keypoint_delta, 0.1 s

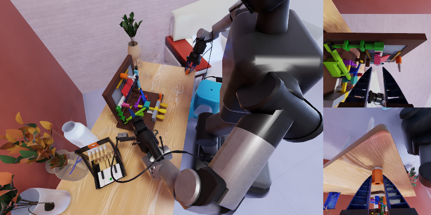R 212 764 888, -35 87 -35, 70 0 -72, 27. L -165 595 380, -51 0 86, -2 -100 -2, 27. Camera 796, -1 83 56, 100 1 0

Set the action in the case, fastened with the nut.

R501500500516498481479499519 L500500500500504500500495500
